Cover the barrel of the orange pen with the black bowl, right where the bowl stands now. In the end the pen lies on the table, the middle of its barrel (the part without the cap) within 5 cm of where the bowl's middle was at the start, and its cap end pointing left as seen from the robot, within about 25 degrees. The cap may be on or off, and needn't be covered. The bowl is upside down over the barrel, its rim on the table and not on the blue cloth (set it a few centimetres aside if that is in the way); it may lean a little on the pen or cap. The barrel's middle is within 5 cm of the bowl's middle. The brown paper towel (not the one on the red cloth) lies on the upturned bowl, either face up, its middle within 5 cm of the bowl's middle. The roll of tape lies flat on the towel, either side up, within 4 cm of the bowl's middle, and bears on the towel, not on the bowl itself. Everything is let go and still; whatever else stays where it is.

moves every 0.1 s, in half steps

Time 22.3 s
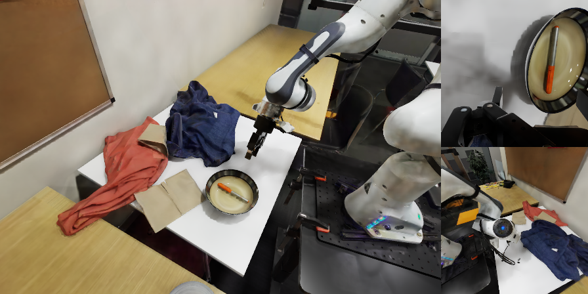C543 R542652393473585456455448428079e626505394

R485564474501500498471
R478574470502502501482
R474574472500504503485
R477556480499506502493
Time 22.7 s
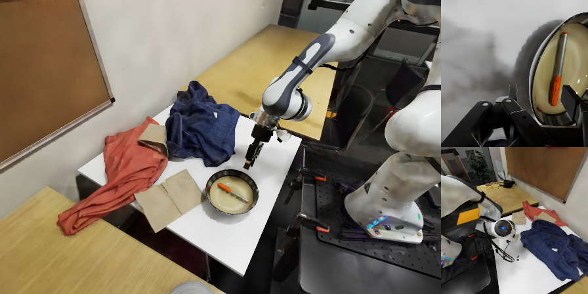C543 R541660389474586456456449426055e621510398

R479548487499506502500
R478542492499506502500
R478538494499506502500
R478536494499506502500
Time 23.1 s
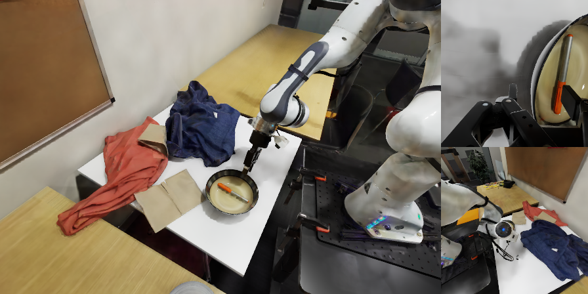C543 R540665387474586456456449426055e619513401

R480534496499506502500
R481532494500506500500
R483532495500506500500
R481532494500506500500
